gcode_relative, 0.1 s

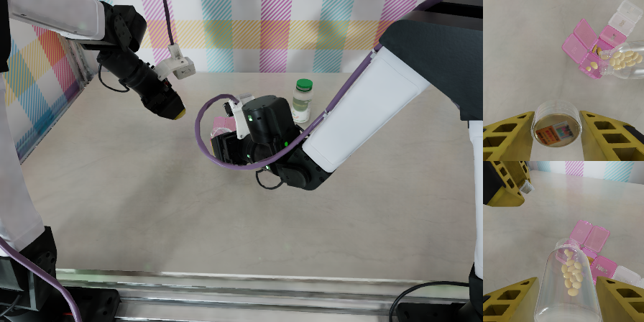R 347 59 69, 75 53 -40, 56 -83 -5, 48. L 422 187 94, 28 -48 -83, -85 -52 1, 38. Camera -150 5 479, 72 5 -69, 5 -100 -1

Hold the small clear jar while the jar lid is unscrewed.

T1 G91 G1 X0.1 Y0.4 Z0.0 A0.4 B0.1 C0.0 S37.5
T2 G91 G1 X0.0 Y0.0 Z0.0 A0.0 B0.0 C0.0 S32.6
